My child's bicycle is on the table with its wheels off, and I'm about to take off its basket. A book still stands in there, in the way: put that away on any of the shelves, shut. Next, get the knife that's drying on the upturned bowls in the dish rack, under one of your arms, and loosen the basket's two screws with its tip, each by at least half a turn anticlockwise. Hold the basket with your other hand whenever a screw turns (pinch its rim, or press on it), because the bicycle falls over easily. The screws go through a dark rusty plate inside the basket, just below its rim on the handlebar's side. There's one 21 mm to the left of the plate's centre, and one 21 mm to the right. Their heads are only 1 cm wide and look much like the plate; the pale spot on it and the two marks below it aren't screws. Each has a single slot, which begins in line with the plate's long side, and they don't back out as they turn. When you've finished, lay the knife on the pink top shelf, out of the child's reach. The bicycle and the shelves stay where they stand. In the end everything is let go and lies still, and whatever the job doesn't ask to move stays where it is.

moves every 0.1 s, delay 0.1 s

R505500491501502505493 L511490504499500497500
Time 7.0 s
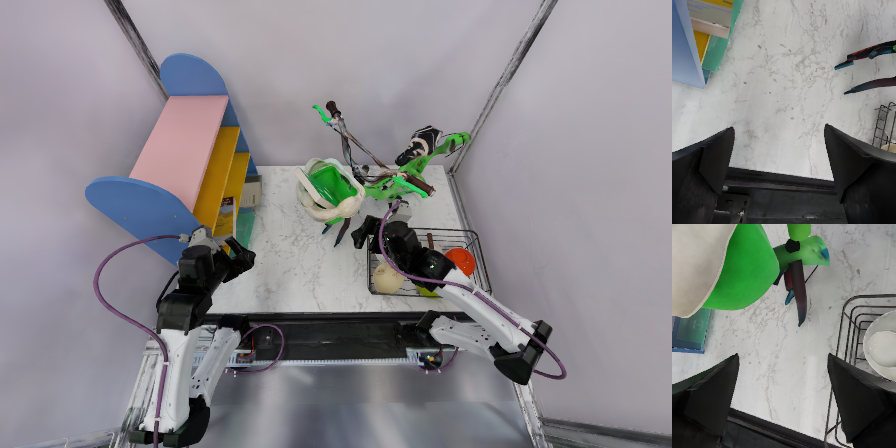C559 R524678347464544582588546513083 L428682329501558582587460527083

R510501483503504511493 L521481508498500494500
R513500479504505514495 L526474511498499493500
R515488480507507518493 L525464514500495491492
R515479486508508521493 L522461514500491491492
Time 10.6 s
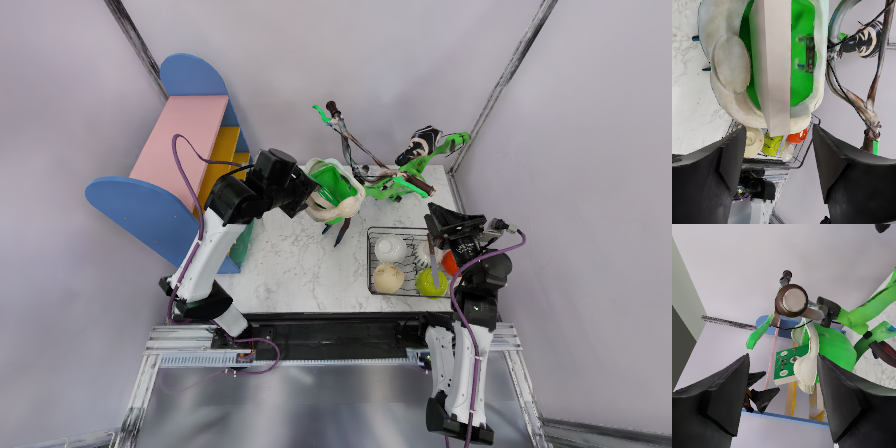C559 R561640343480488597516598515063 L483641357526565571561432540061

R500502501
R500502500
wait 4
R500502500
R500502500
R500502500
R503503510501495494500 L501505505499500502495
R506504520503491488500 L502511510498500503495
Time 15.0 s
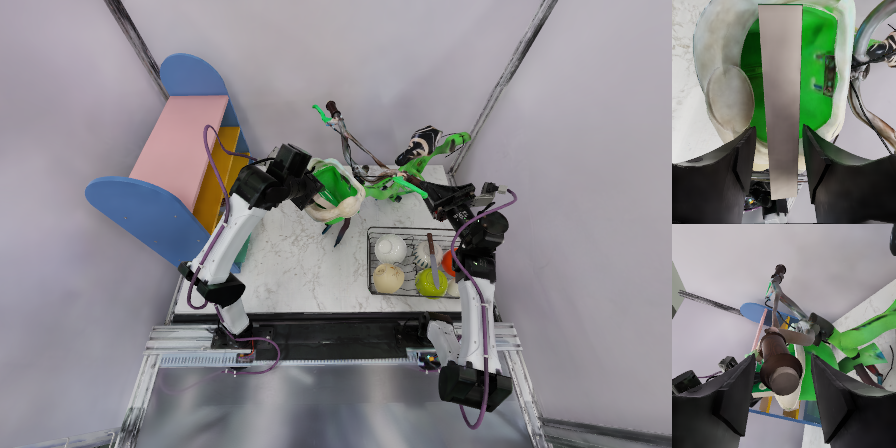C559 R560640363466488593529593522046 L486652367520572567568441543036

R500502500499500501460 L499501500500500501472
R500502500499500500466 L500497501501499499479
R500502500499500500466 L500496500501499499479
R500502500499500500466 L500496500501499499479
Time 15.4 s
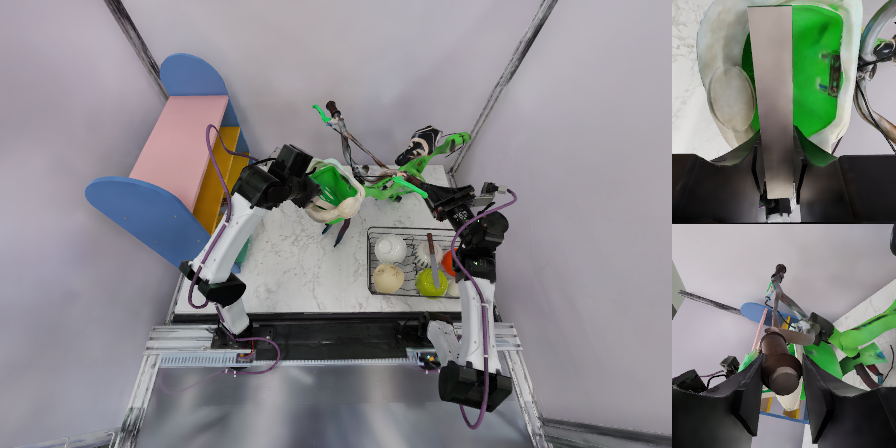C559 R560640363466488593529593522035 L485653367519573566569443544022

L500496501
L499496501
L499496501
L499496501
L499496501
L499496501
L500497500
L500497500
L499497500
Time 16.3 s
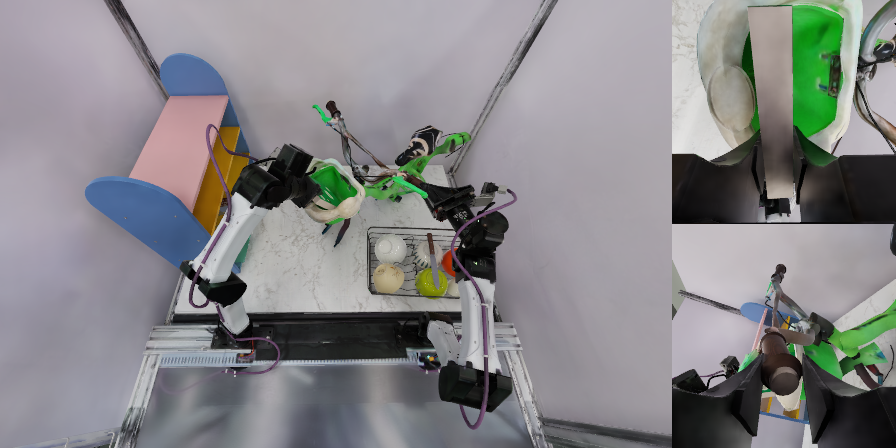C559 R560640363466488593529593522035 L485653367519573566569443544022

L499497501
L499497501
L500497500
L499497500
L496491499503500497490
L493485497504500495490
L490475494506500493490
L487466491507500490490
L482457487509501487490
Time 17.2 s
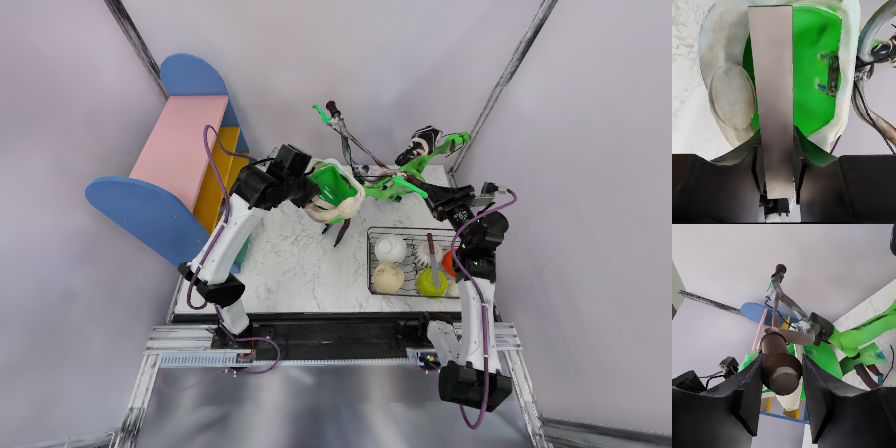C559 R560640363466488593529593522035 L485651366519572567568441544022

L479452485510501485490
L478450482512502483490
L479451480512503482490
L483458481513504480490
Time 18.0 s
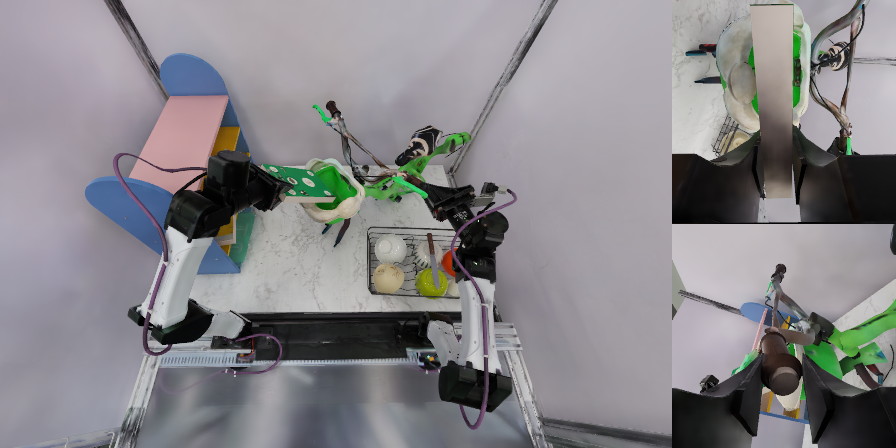C559 R560640363466489593529593522035 L467634356531553579549420535021

L495453489522507472490
L503458492518508478490
L511465495514509484490
L517472498511510489490
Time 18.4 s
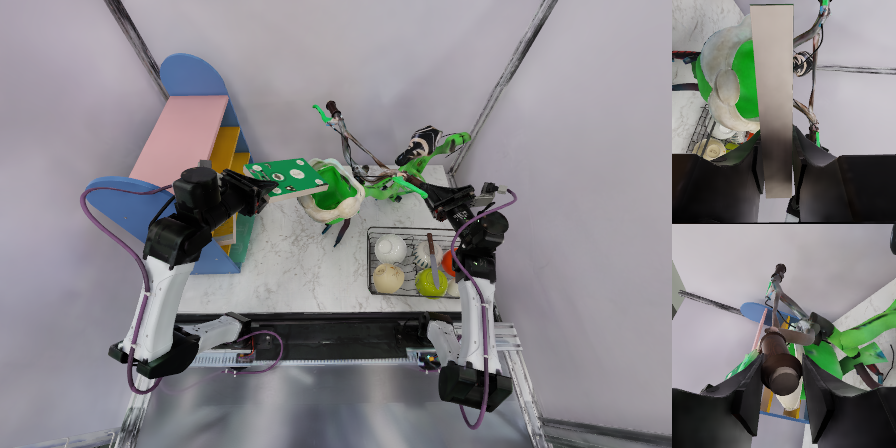C559 R560640362466489593529593522035 L461627353536536586532409525021

L517482500507509492490
L515487499506509494490
L513487498505508495490
L512488498505507495490
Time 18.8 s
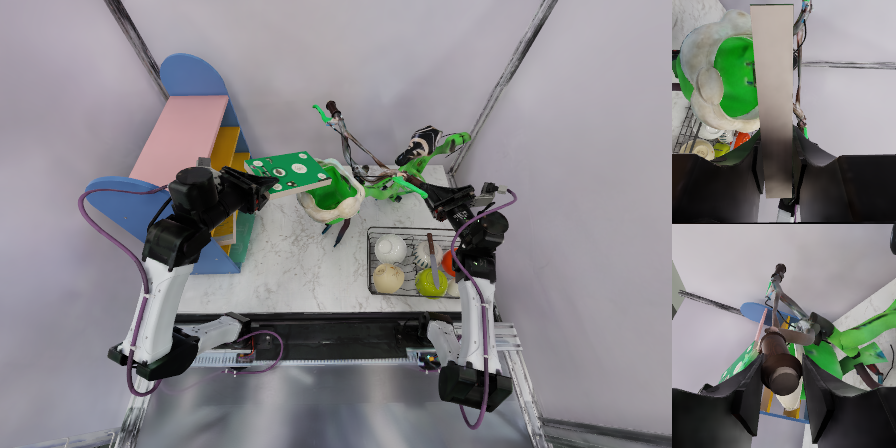C559 R560640362466489593529593522035 L463625354540531586529407521021

L508488498505506496490
L505491499504504497490
L502494499502502499490
L500497499
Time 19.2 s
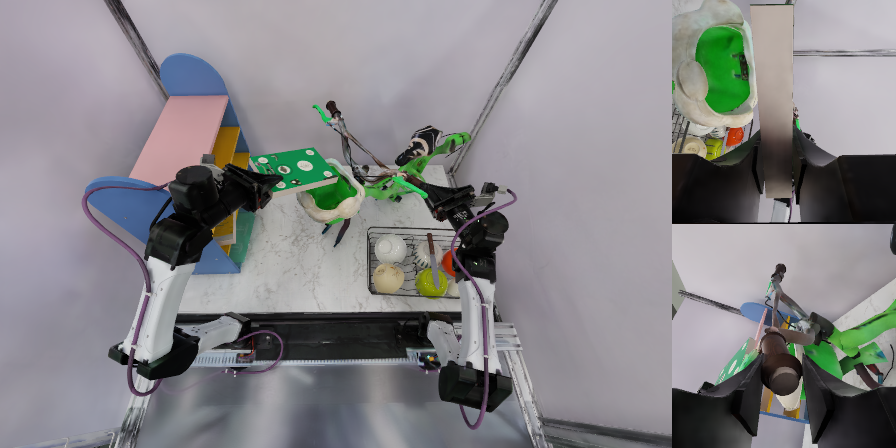C559 R560640362466489593529593522035 L465622354546527585526405516021

hold
L498500499
hold
hold
hold
L498499499
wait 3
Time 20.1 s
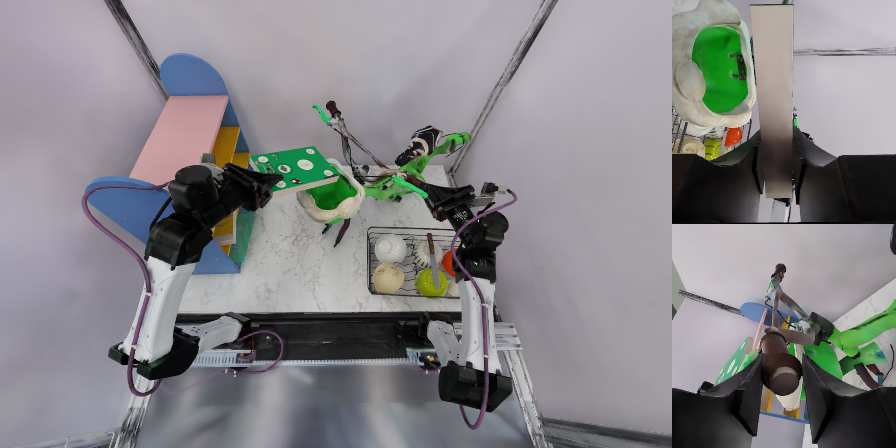C559 R560640362466489593529593522035 L465622354546526585526405515021

hold
hold
hold
hold
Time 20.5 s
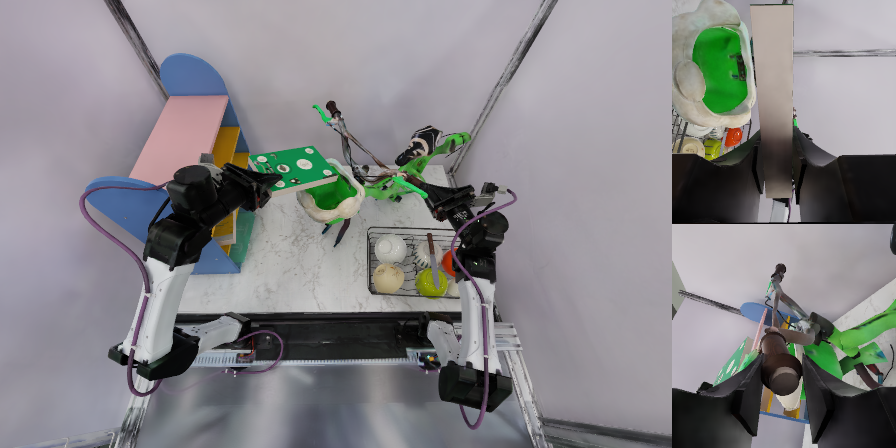C559 R560640362466489593529593522035 L465621353545526585526405515021

hold
hold
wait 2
R500501501500500500532 L499497512503494498490
R500500501500500500532 L498494523505488496490
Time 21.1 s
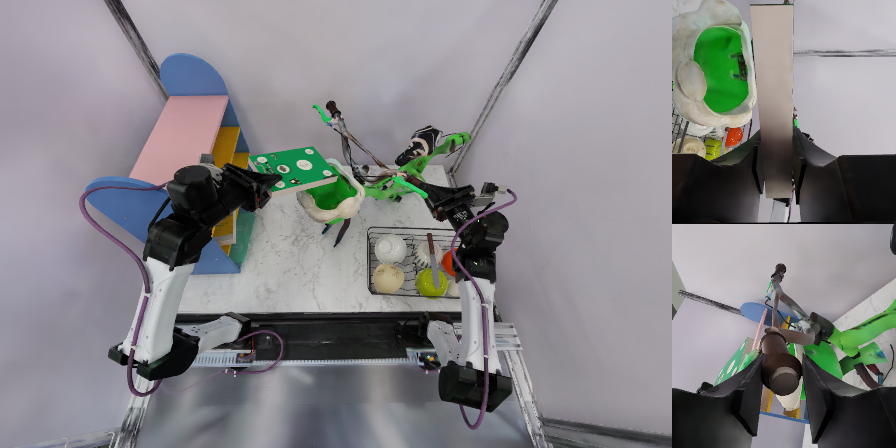C559 R560640362466489593529593522035 L465622353545527585526405516021

R500501501500500500530 L496491534508482494490
R499492500504500500500 L496490542509479493490
R499486499506499500500 L494492548509476493490
R499486499507500500500 L492492551509475492490
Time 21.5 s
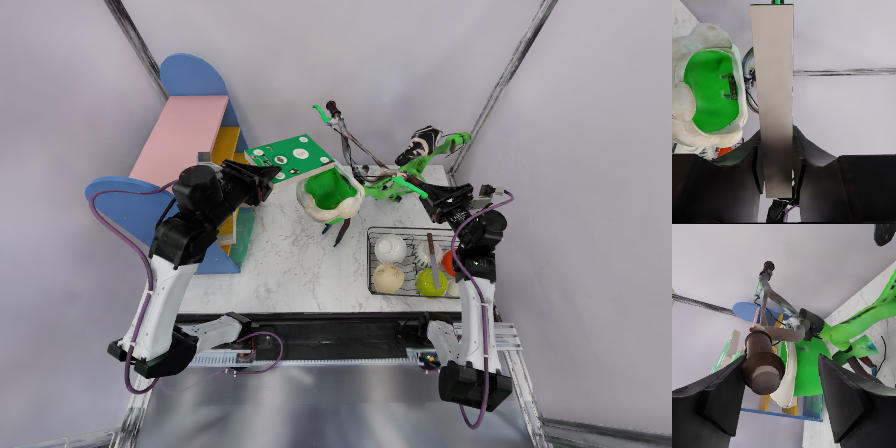C559 R561644363466495594529594516065 L464618359534519592522403512021

R499486499506500500500 L488493551509474492490
R499487499506500500500 L484494549509474492490
R504490489505502500500 L479494547509473492490
R509492480504504501500 L476495545509473493490
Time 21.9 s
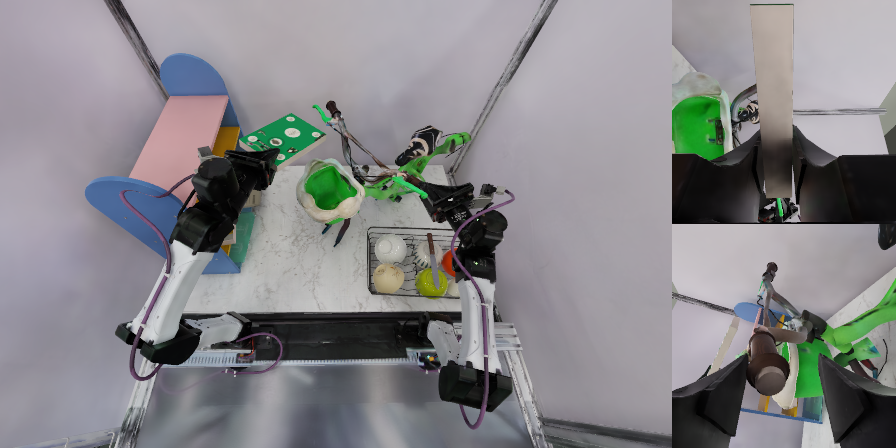C559 R561643363466492594530594518065 L461616372514511598515402509021

R513496471503505501500 L471498544508473493490
R515500466501506501500 L467501544508473494490
R515509469497505501500 L463503543507473494490
R514518474493505502500 L459505542507473494490
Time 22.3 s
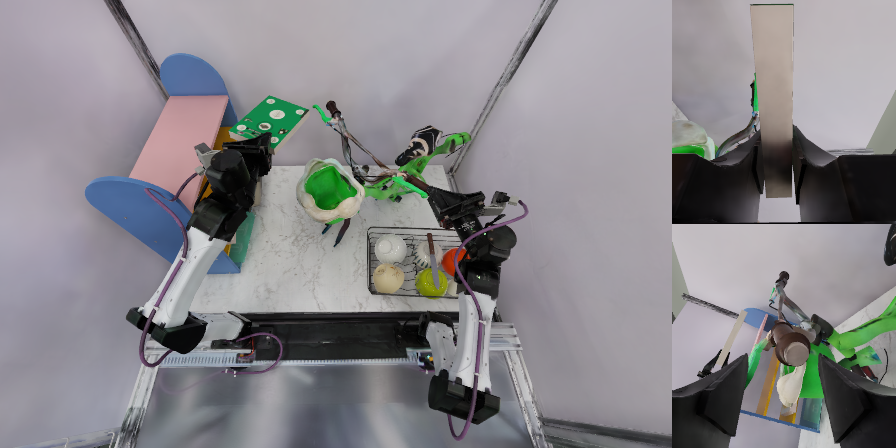C559 R564637354472484595533591525065 L454614383491503600509401504021

R509522486491502503500 L469506531505480495490
R508534495486502498500 L470507528505480496490
R508543503482502494500 L469507526504479496490
R514554508477505488500 L465511529504477496490
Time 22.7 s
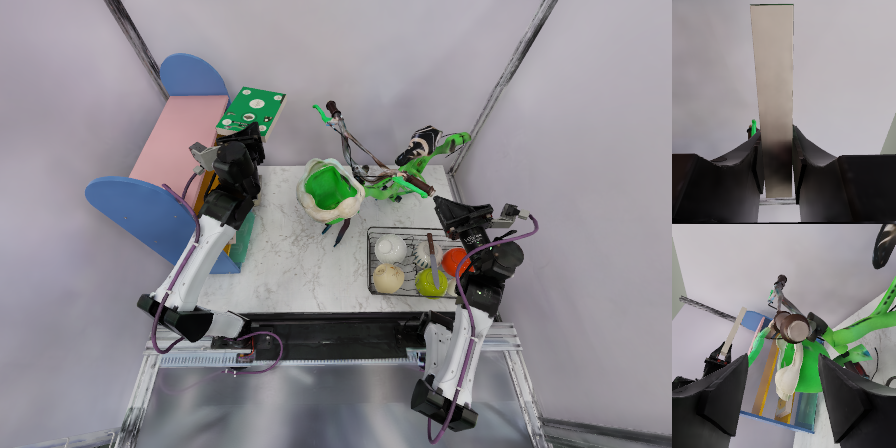C559 R567639348476486596537590522065 L445614392470498595506400500021

R516556508476506484500 L461515531503474497490
R516553506477506481500 L459515527503474497490
R516549503479505479500 L459511522504474497490
R515547500479502478500 L459509517504474497490
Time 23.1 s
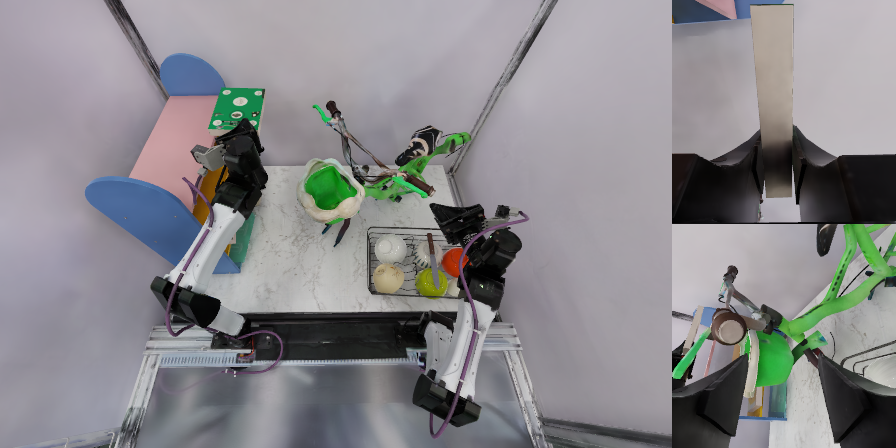C559 R571653351480509598549587502065 L435619400449497586504400500021

R514545498479500478500 L459509514503473498490
R513543496479497478500 L459512512502473499490
R511542494479495479500 L459516512500474499490
R510540492479493479495 L459519511498474500490
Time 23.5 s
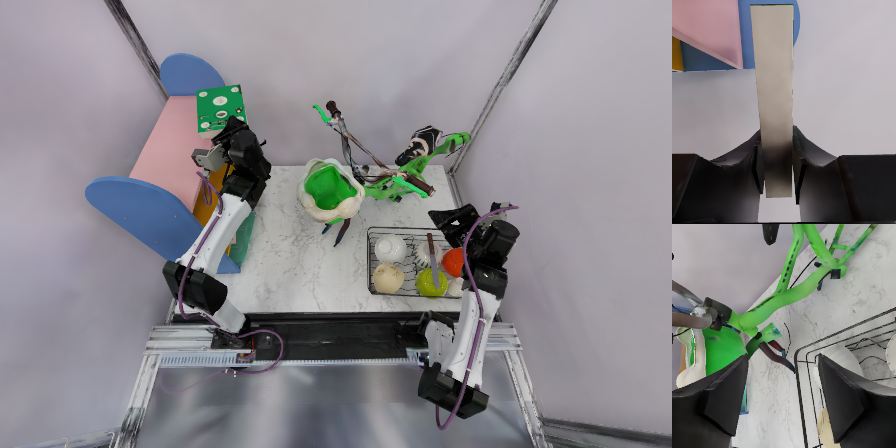C559 R576666353485530594565575487065 L424621405429495571502400496021

R509538490479492479495 L460521512497474500490
R509538489479490480493 L462522511497474500490
R509535487480489480500 L463523512496474500490
R509534487480488481495 L473520508495482501490
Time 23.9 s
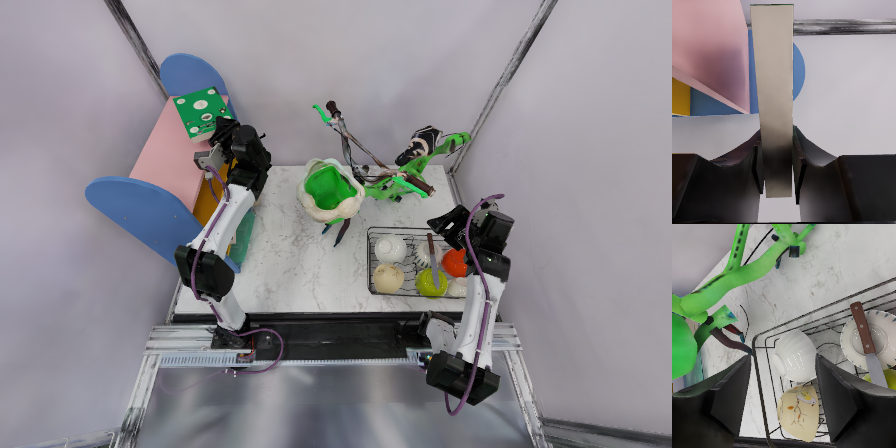C559 R580677353486551585578559478059 L413625408414496551502400494021

R509534486479488481500 L483515504495489501490
R509533486479487481495 L493510501495495501490
R509532485479487481500 L498507501495498502490
R510531485478487481495 L499509504494500502490
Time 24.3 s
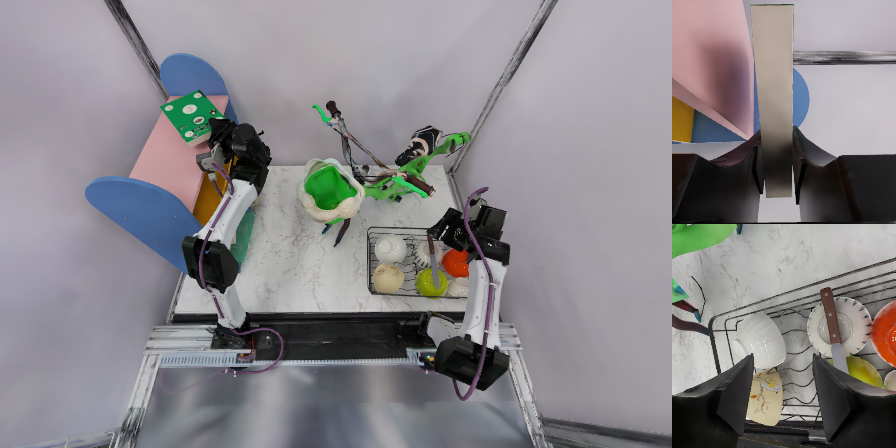C559 R582687352487568572589540478054 L407627409408496539501400493021

R511531484478487481500 L500511505493501503490
R508521486484490486500 L501512506493501502490
R509519485485491487500 L501511506493501502490
R508515486486492489500 L501511506494501502490
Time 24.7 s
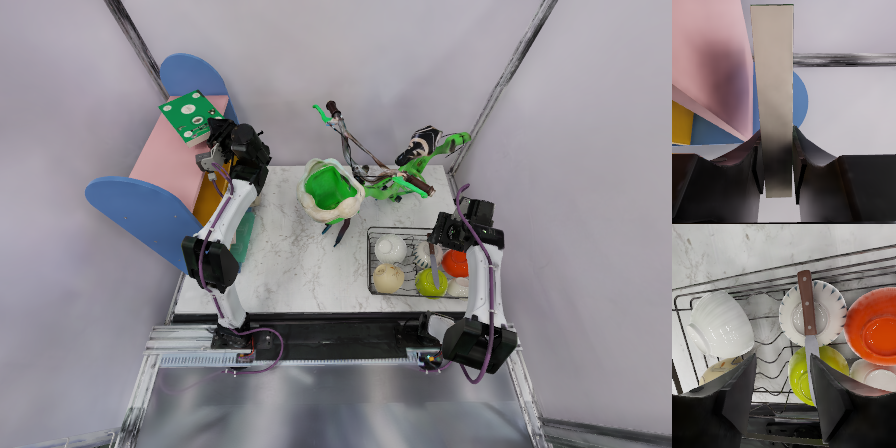C559 R585696350491581558596522484050 L407627408408496538502400494021

R507516487486492489500 L501509505495501501490
R505512489488494492500 L501507505497501501490
R504509489490495493495 L500505504
R504507489491496494495 L500502503
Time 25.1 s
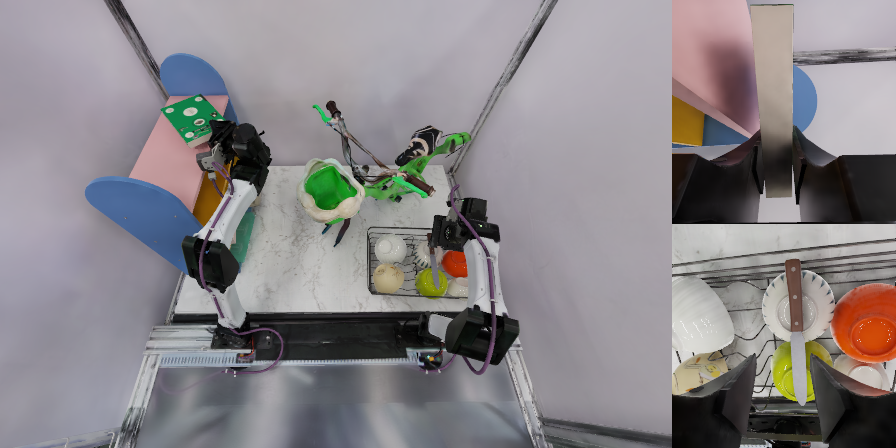C559 R587700349495587550599512489049 L407629409408497539503400499021

R503507489491496494500
R503508489490496494500
R503508489490496494500
R503509489490496494500
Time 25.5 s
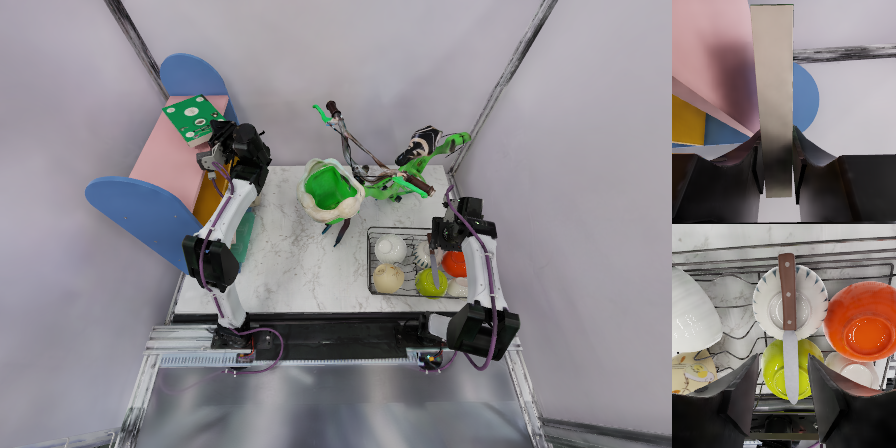C559 R588703349498589545599506492046 L407629410408497539504400500021

R503506490492497496500
R502503490493498497500
R501501490494498499500
R500500490495499499500
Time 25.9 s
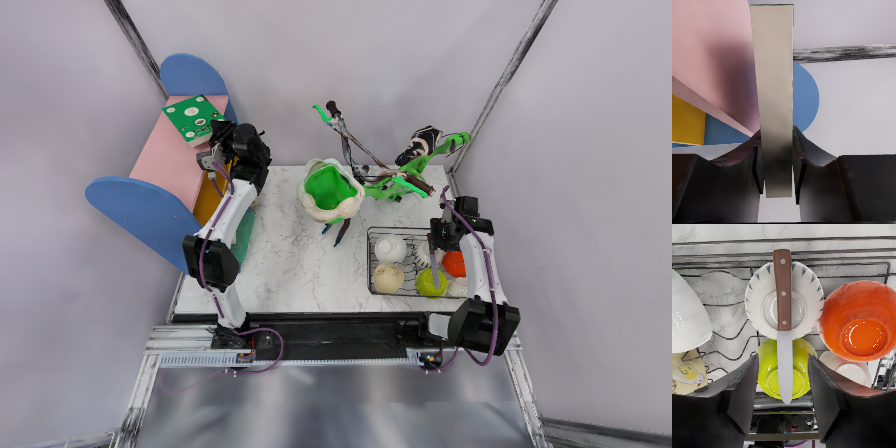C559 R589705348501591541600502494046 L407629410408497539504400500021

R499499490495499500500
R499499490496499500500
R499499492496499500500
R499499494
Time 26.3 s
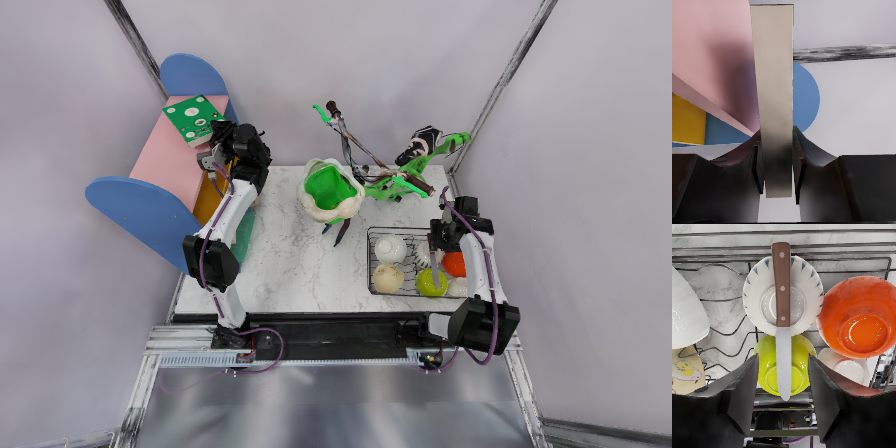C559 R589705347501592539600501495046 L407630410408497539503400500021

R500499497
hold
hold
hold
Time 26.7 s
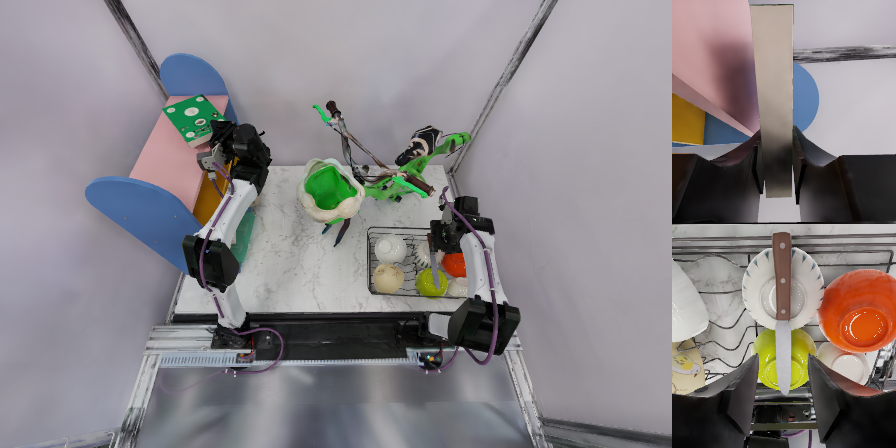C559 R589705346501593537600501495046 L407630410408497539503400499021

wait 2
R500503503 L502507500
R500507505 L503515501500502500490
R500510507 L504520501
R501512509 L505517500
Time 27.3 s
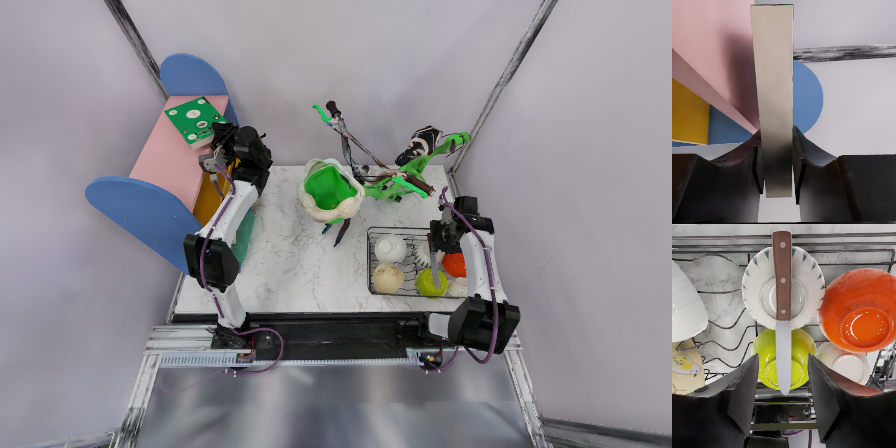C559 R589705346501593536600501495046 L407634411408497540504400501021

R501515509 L504502497503502499506
R501517508 L504500496
R500519507 L502501497498502500522
R500520506500500500500 L502501497498501500521
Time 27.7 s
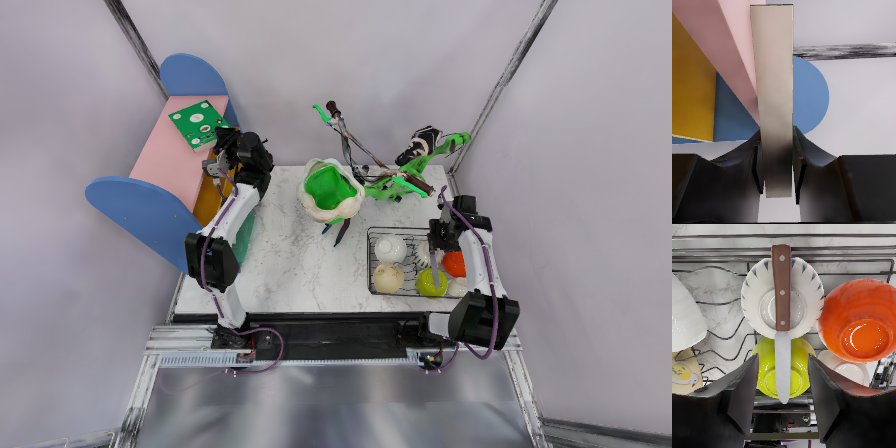C559 R589707348501593537600501496046 L408636411409497541503400497023

R500519505 L505500496498502500517
R500519504 L508501494496503501500
R500518503501500500494 L515502492495507501500
R499518502500500500494 L523503492495510502500
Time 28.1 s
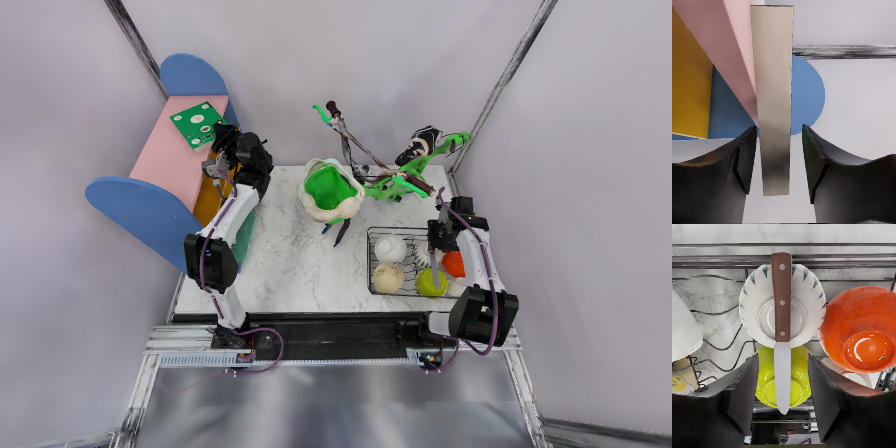C559 R589710350501593537600501496045 L408635411409496542501400494042

R499518502500500501493 L531503492494513501500
R499517502 L534503492494514501500
R500515501 L526504495494511501500
R499514500 L522506495493509500500
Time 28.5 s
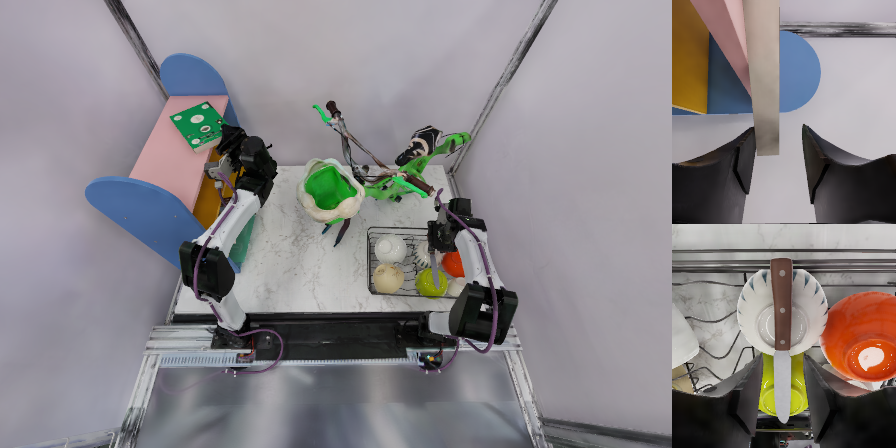C559 R589713351501593537600501496037 L416634408415497553500400494042

R499513500 L519506496493507500500
R499514499 L520505496493507500500
R499513499 L517502495494506500500
R499513498 L513500495495504500500
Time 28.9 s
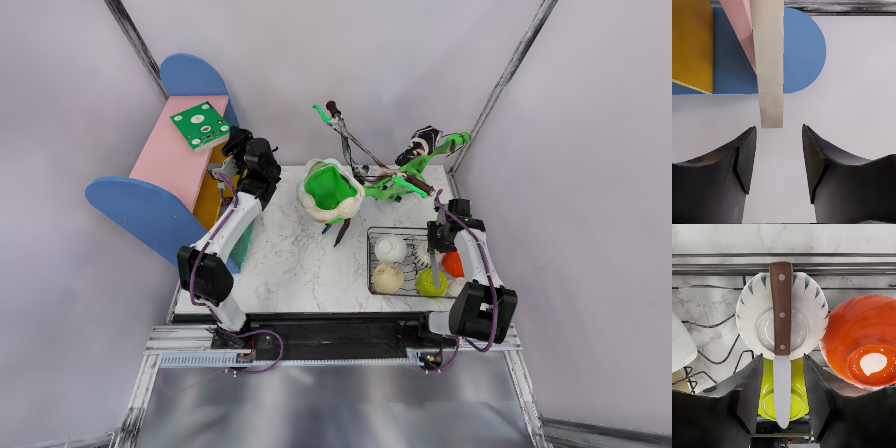C559 R589714351501593538600501496037 L422635408420499560499400497042

R499514499500500501494 L507498495478502514494
R499516499500500501494 L504497495462501529494
R499518499500500501493 L502496495447500542495
R499518500 L501502496437499550500
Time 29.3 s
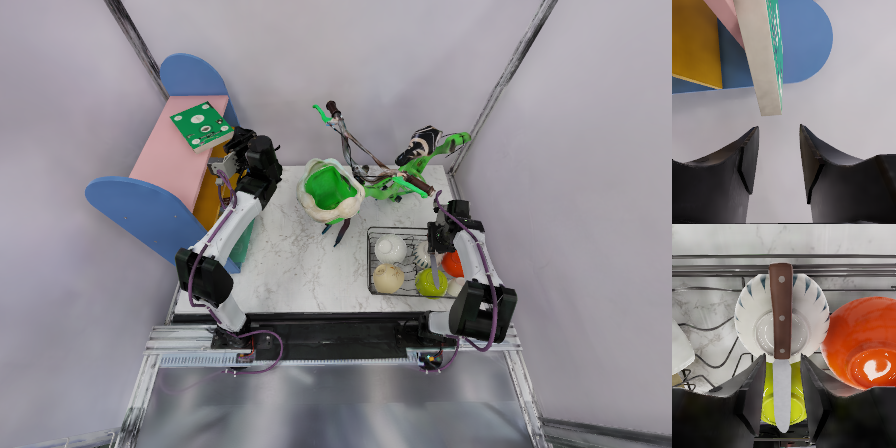C559 R589716351501593538600501496031 L424633407422500563509401512037

R499515500 L502509498431499555500
R499512500 L502518502427498558500
R499510499 L502525503424497559500
R499509498 L501523502423497560500
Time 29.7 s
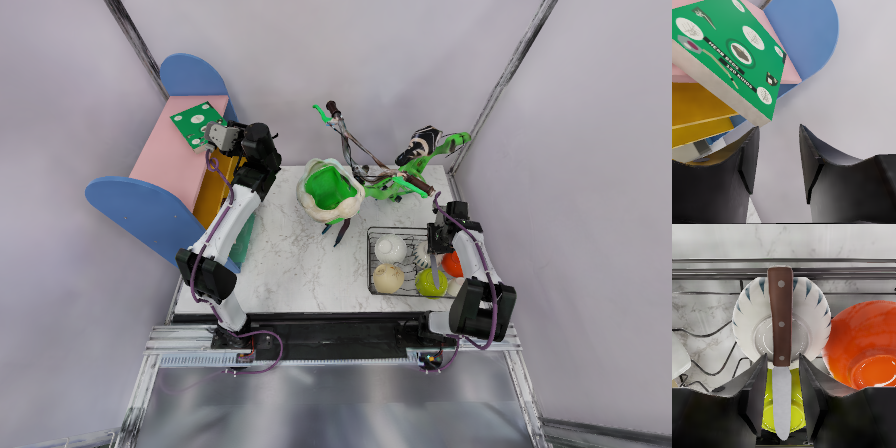C559 R589718352501593538600501496029 L425629406423498564547432556037

R499508497 L499518498441497546500
R499504499 L498515495459497531500
R500503499 L497512494475497518500
R500503499 L498509496485497511500
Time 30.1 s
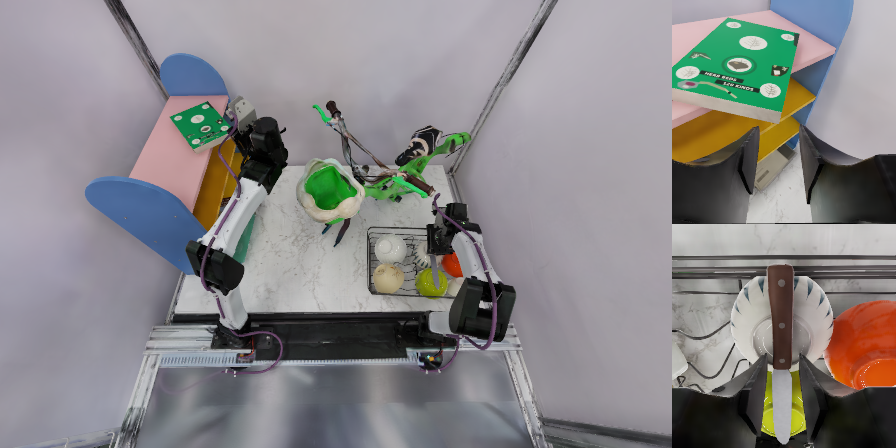C559 R589719352501593538600501496029 L425632407424499564564486576037

R500503499 L499508498489497507500
R499503499 L500507498492497505500
R499503499 L501507499494497504500
R499503499 L501506500496498502500
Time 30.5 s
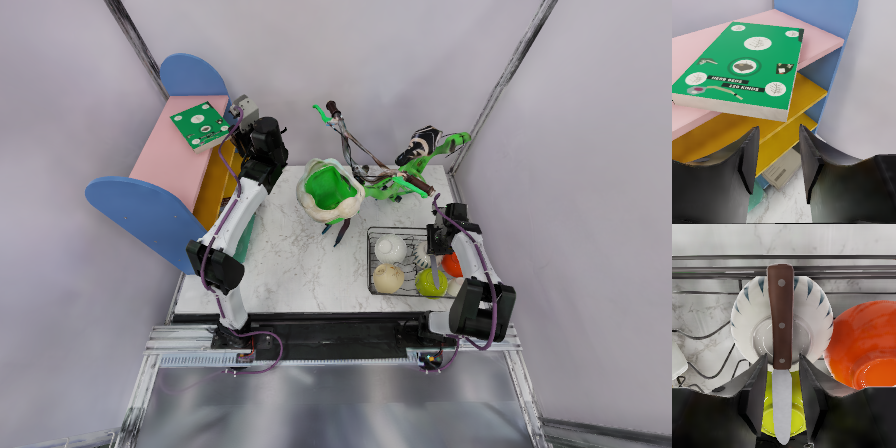C559 R589719352501593538600501496029 L425632406423500564564497577037

R499503499 L501504501
R500503499
R500503500
R500503499 L499498499
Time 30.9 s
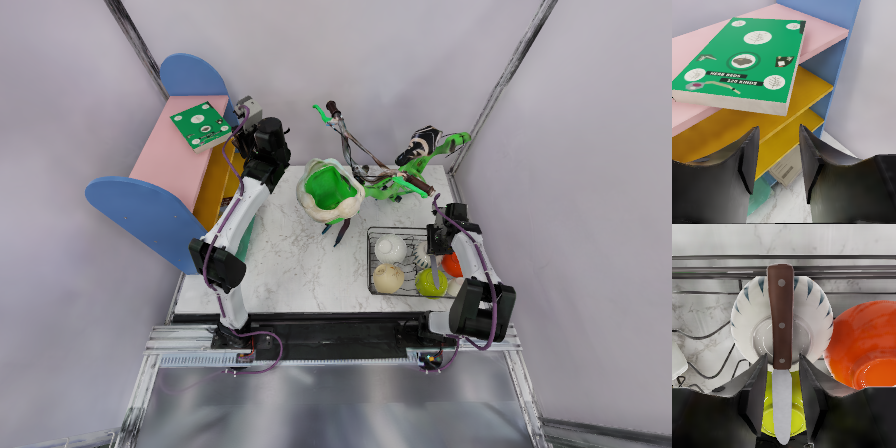C559 R589719352501593538600501496029 L425634406422501563563502578037

R499503499
R499503499
R499502500499500500471 L493500505
R500501499499500500471 L486501510
R499501498499500501482 L479501512501501499500
